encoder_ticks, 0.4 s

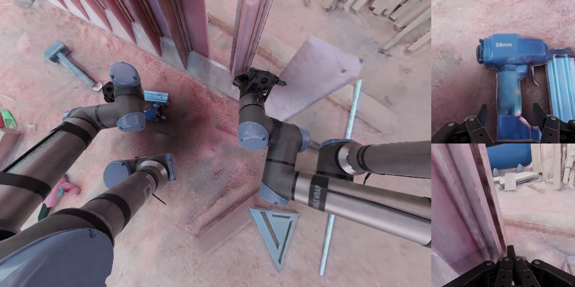R joints -8 -88 -131 -41 29 88, 425 -55 238, 88 -4 -47, -13 -98 -16, 0. L joints -76 -75 -145 -48 112 -73, 296 450 76, -6 38 -92, 100 -5 -8, 71. Camera 94 40 740, 11 3 -99, 9 -100 -2
1952,1045,562,1585,2376,3049,0,1179,1196,393,1504,3327,1223,71

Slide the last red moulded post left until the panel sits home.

1940,1005,564,1726,2384,2955,0,1179,1196,393,1504,3327,1223,72
